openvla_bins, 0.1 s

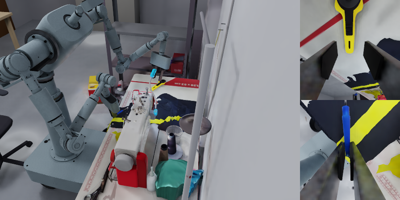R -218 90 1393, 11 67 73, 65 51 -56, 8. L 52 -162 1672, -15 88 45, 76 39 -51, 47. Camera 955, 0 -80 -60

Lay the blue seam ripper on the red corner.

135 115 144 132 130 125 0 127 126 119 131 131 127 134
